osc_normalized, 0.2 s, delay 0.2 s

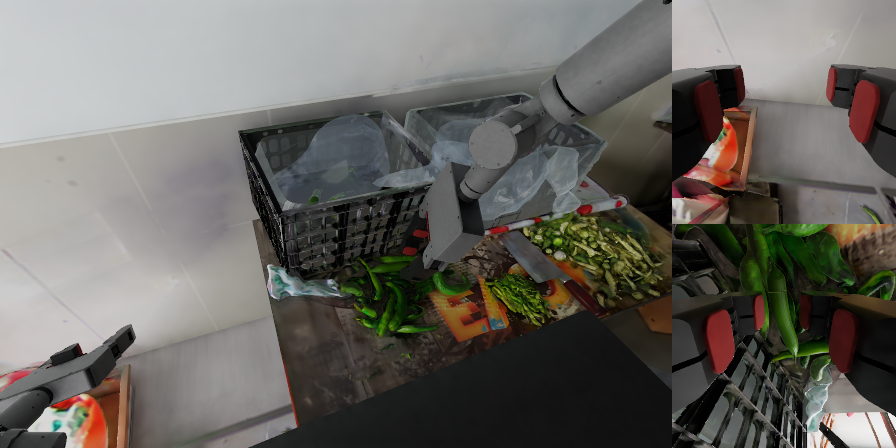R 547 -372 54, 24 12 -96, -89 42 -17, 53. L 704 437 -129, 74 4 -68, 4 -100 -2, 106. Base. Head -20 46. Camera 133 -20 710, 66 -24 -71, -34 -94 0

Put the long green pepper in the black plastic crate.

[0.010, -0.001, -0.027, 0.000, 0.000, 0.000, 0.13, 0.000, 0.000, 0.000, 0.000, 0.000, 0.000, -1.00, 0.000, 0.000, 0.000, 0.000, 0.000]
